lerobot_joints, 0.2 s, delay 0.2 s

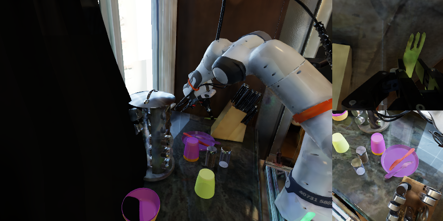R joints -9 50 -43 -92 10 121 108, 400 -514 49, -41 -17 -90, 37 -93 1, 20. Camera 255 538 532, 39 -83 -40, -90 -43 1
{"j1.pos": -9.1, "j2.pos": 50.3, "j3.pos": -43.3, "j4.pos": -92.2, "j5.pos": 9.6, "j6.pos": 121.3, "j7.pos": 108.3, "grip.pos": 24}

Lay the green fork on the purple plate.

{"j1.pos": -7.6, "j2.pos": 47.8, "j3.pos": -44.6, "j4.pos": -91.2, "j5.pos": 7.7, "j6.pos": 117.6, "j7.pos": 109.0, "grip.pos": 0}
